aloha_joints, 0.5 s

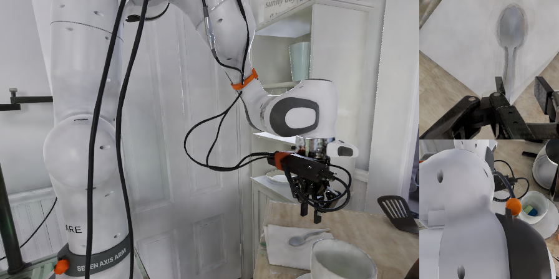R joints -3 9 -15 -137 4 146 -16, 474 -163 66, -1 -1 -100, 9 100 -1, 36. Camera -7 -447 390, 52 83 -21, 84 -54 -4
[-0.056, 0.149, -0.265, -2.395, 0.076, 2.555, -0.271, 0.41]

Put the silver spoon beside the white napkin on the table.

[-0.085, 0.260, -0.226, -2.400, 0.145, 2.667, -0.372, 0.41]
